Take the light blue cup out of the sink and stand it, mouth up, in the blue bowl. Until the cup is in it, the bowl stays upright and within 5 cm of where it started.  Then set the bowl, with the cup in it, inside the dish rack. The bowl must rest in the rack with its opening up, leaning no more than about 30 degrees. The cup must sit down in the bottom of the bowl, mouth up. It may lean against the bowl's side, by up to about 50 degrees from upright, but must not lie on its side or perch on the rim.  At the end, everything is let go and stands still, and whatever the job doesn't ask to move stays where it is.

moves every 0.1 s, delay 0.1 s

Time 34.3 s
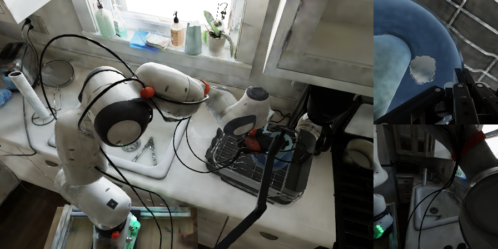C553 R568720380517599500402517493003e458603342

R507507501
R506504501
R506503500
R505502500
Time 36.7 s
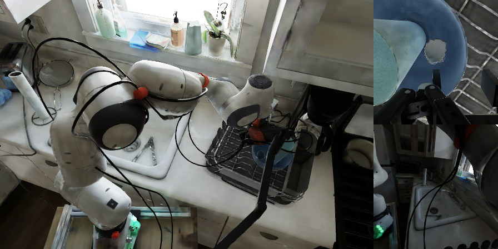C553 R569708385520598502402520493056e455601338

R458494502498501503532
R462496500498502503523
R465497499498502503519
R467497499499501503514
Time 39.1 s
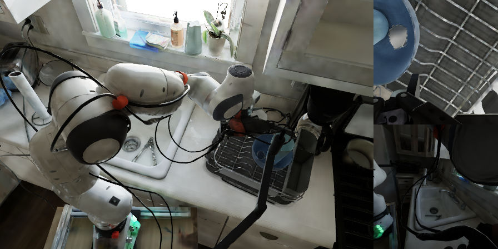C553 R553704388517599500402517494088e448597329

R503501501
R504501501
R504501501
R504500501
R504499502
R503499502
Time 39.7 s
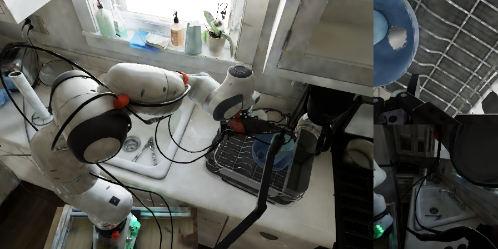C553 R553705388517599500402517494088e448597329

R502499501
hold
hold
hold
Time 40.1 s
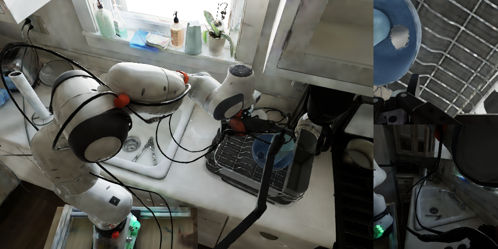C553 R554704388517599500402517494088e448597330

hold
hold
hold
hold
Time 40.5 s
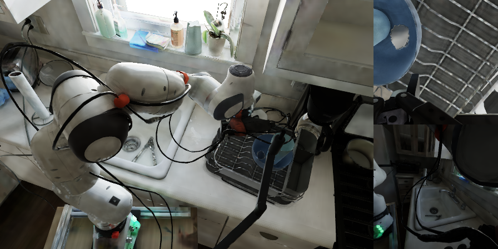C553 R554704388517599500402517494088e448597330

hold
hold
hold
hold
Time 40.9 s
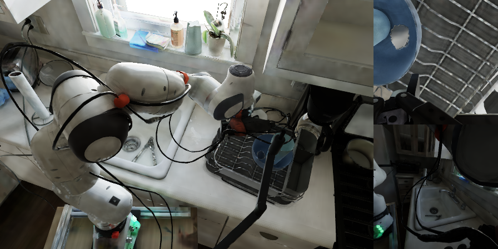C553 R554704388517599500402517494088e448597330

hold
hold
hold
hold
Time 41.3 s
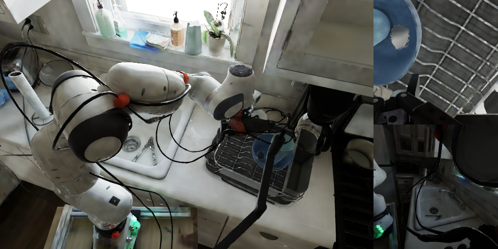C553 R554704388517599500402517494088e448597330

done
